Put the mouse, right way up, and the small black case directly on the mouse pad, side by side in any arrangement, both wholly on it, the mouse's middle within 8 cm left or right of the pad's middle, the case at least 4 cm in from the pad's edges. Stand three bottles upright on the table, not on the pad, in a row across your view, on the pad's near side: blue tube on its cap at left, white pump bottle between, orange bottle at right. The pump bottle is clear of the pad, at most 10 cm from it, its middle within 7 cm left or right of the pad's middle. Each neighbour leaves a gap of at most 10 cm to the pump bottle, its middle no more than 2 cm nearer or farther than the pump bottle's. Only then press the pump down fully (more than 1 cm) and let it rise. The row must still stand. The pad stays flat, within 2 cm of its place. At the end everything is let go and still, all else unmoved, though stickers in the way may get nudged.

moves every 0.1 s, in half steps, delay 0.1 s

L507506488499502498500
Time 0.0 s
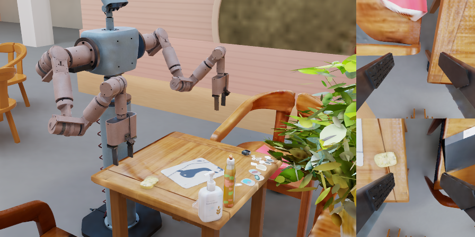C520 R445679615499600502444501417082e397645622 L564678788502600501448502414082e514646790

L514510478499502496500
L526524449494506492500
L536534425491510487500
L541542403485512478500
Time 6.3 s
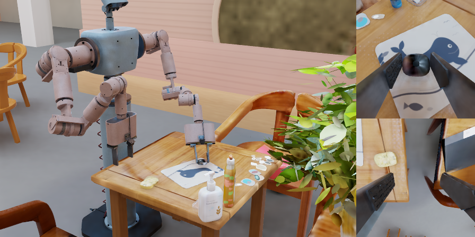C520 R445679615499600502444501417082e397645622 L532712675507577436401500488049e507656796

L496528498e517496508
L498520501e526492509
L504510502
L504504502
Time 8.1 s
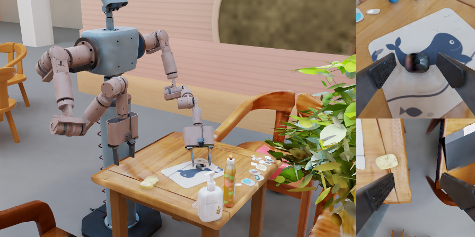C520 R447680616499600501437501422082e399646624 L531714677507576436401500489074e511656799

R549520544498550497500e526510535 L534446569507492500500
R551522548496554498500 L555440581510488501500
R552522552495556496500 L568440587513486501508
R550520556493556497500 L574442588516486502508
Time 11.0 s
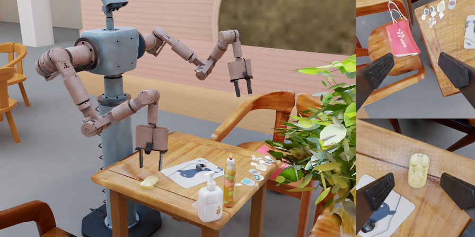C520 R471704642495599484404500529082e414655660 L595653766517596476419500441082e549622825

R492570496
R494556494
R495538496
R496526498
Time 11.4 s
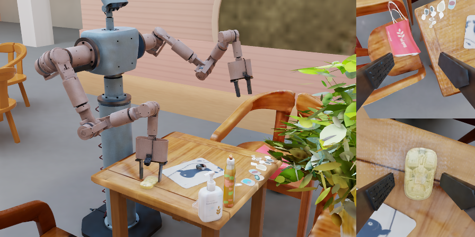C520 R470717641495598484405500532082e409659662 L595653766517596476419500441082e549622825

R499512498500500500465
R500504500500500500465
R500502500500500500487
R500500500500500500489
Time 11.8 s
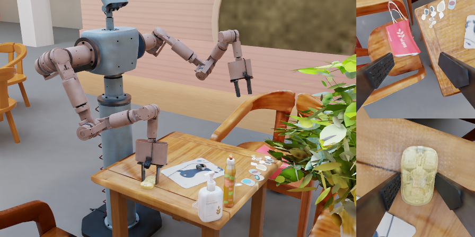C520 R470720641495598484405500532060e408659662 L595653766517596476419500441082e549622825

R500500500500500500489
R500502500500500500489
R500494500
R500486500
R502472499
R500460500
R502466499
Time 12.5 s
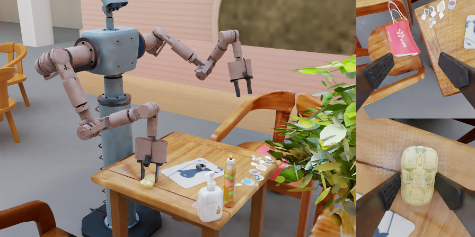C520 R469716641494598484405500532060e409659662 L595653766517596476419500441082e549622825

R502478499
R500490500
hold
hold
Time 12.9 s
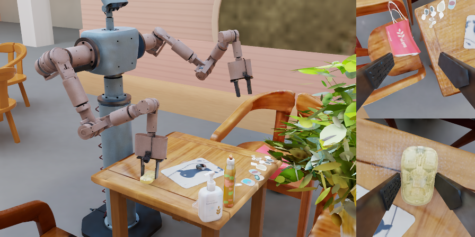C520 R469712641494598483405500532060e410658661 L595653766517596476419500441082e549622825

hold
R511498505500494500490
R518496509500490500490
R538490520500480500490
R557486531500470500490
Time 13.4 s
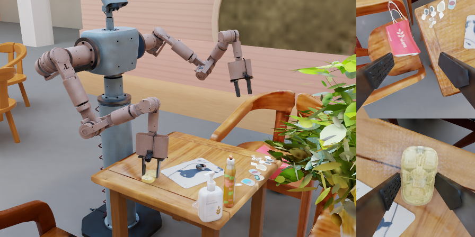C520 R472712642495598483404499527060e412656661 L595653766517596476419500441082e549622825

R581482545499458498490
R595478552499450498490
R603480556500446500490
R606482557502446499490
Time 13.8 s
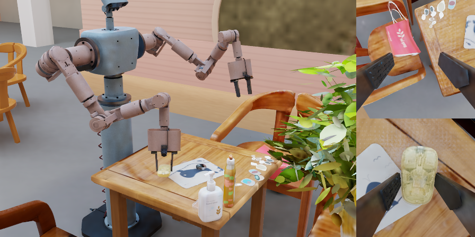C520 R489709651500598482400499493060e422648664 L595653766517596476419500441082e549622825

R594494550502454499490e555436506
R581504545499460498490e548438506
R555522528499472498490
R537538519500484500490
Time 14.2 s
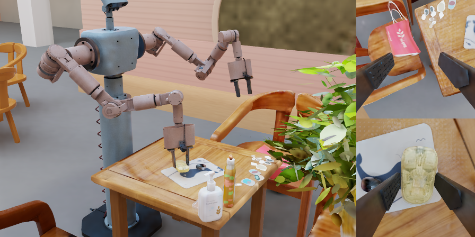C520 R507709661507598484408500461060e432637666 L595653766517596476419500441082e549622825

R517542510500492500490
R503538505
R501528502
R498520501
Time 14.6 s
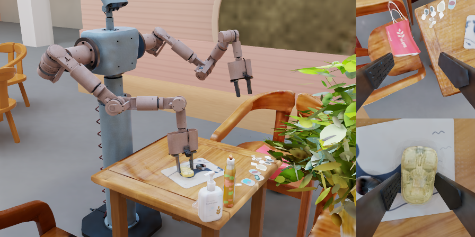C520 R511717663508598484410500456060e434634668 L595653766517596476419500441082e549622825

R500508500e503492491
Re503492491
R502500499500500500518
R500500500500500500518
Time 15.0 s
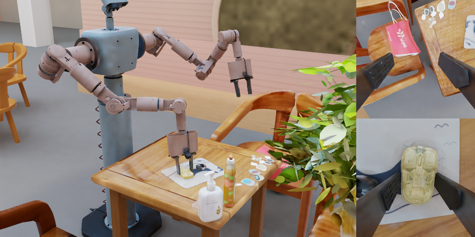C520 R510719663508599485410500456065e434633667 L595653766517596476419500441082e549622825

R500500500500500500507
hold
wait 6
R499488503
R498476504
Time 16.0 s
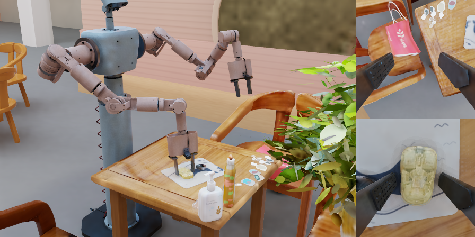C520 R510719663508599485410500456077e434633667 L595653766517596476419500441082e549622825

R499452498496498498500
R500432493492494496500
R513424462478484488500
R525420433465476480500e478512450
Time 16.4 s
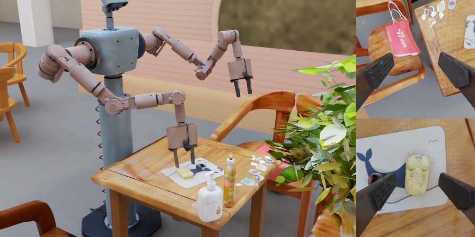C520 R511707662512597480412501452077e433635664 L595653766517596476419500441082e549622825

R532424418458474473506e467518433
R533428413457472471506
R536428413459470467500
R537428412462470465500
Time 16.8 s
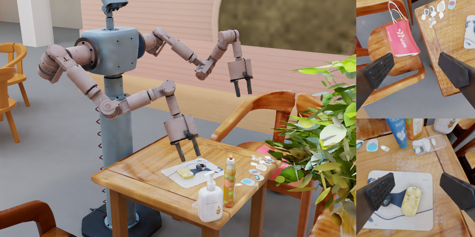C520 R518690645537583457424500435082e426638652 L595653766517596476419500441082e549622825

R536432411464472464500
R537434408464472461500
R535436409466472460500
R532436408469472458500
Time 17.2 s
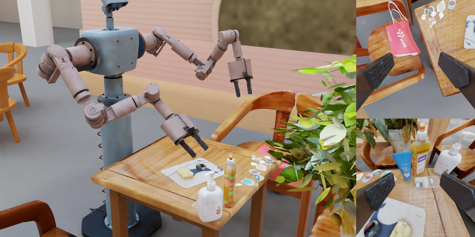C520 R528675627567555450440501420082e413641634 L595653766517596476419500441082e549622825

R538452417477476465500
R544470425480482475500
R536488449490490485500
R527504472
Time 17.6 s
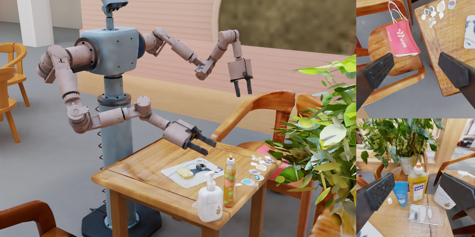C520 R537665612585529456454500411082e401641623 L595653766517596476419500441082e549622825

R515504490e507504510
R504498499e503508508
hold
hold
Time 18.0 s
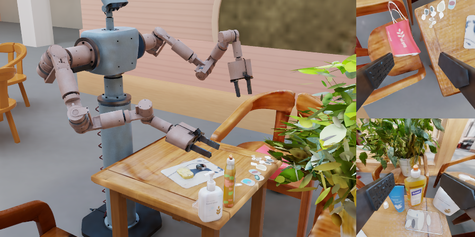C520 R539665609586527456455500411082e401642623 L595653766517596476419500441082e549622825

hold
hold
R511506495500500500485
R522510490500500500485
R549516479500500500489
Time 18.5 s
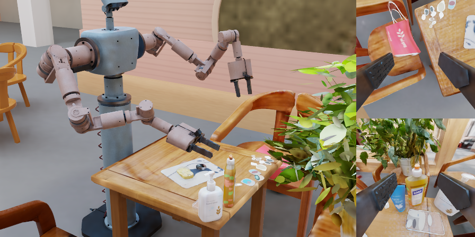C520 R541667609586528457455500411071e403641625 L595653766517596476419500441082e549622825

R571520469500500500493
R565520471
R554512480
R536508485
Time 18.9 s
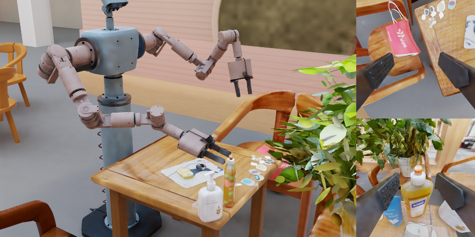C520 R553671603586528457455500411064e412639630 L595653766517596476419500441082e549622825

R525504490
R514500496500500500460
R504498499500500500460
R500498500500500500477
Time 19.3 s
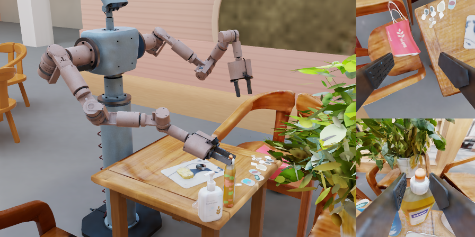C520 R557672601586528457455500411034e417636633 L595653766517596476419500441082e549622825

R500500500500500500486
R499500498500500500487
R500500500500500500487
hold
R499492498
R501484497
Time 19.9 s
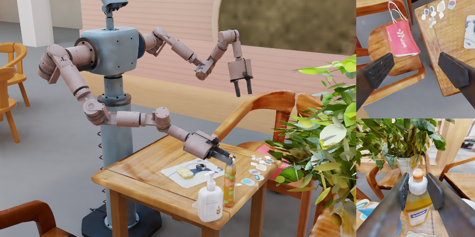C520 R557672601586528457455500411029e417636632 L595653766517596476419500441082e549622825

R501472494
R500460493
R500464493
R501474494
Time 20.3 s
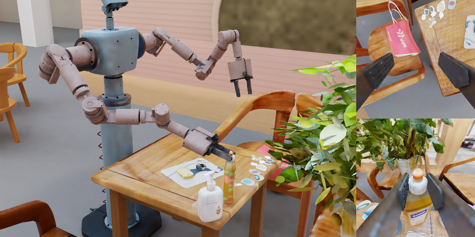C520 R557667601585529457455500411029e416634630 L595653766517596476419500441082e549622825

R502486499
R500494500
hold
hold
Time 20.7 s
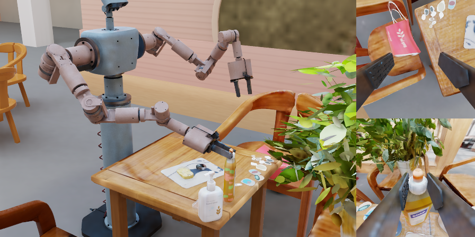C520 R557665600585529457455500411029e416633628 L595653766517596476419500441082e549622825

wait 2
R491496497500496500490
R479496495500492500490
R450496500499480498490
R426496509499470498490
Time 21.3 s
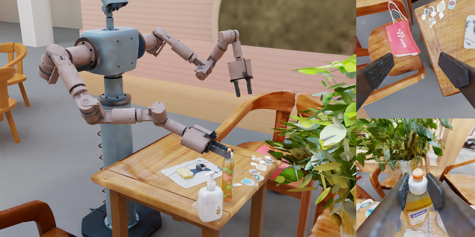C520 R554664601588528462460500408029e411632623 L595653766517596476419500441082e549622825

R404502529498466501490
R392502551498462501490
R392502565501462502490
R394500569501462502490
